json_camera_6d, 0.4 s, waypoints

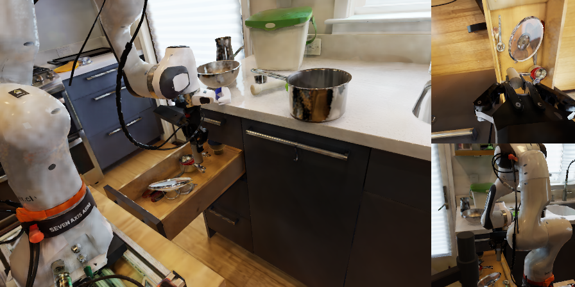R -66 13 941, 13 85 51, -65 -32 69, 33. Camera 366, -14 -85 -51
{"arm": {"position": [-0.066, 0.013, 0.941], "rotation": [-0.753, 0.415, -0.511, -0.646, -0.317, 0.694], "gripper": 0.033}}

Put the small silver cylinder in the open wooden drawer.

{"arm": {"position": [-0.047, 0.095, 1.004], "rotation": [-0.650, 0.462, -0.604, -0.749, -0.251, 0.613], "gripper": 0.000}}
